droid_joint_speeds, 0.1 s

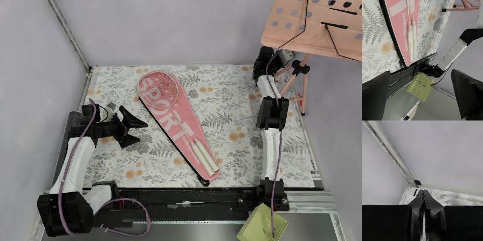R joints -6 164 145 9 63 26, 667 -508 110, 37 -92 -9, -89 -33 -31, 0. L joints 6 60 45 -40 49 -44, 228 185 187, 45 -71 -54, 31 -44 84, 86. Camera -175 -1 955, 51 3 -86, 1 -100 -3

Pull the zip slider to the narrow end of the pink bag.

[0.00, -0.01, -0.02, 0.04, 0.00, -0.03, 1.00, 0.00, 0.00, 0.00, 0.00, 0.00, 0.00, 0.01]
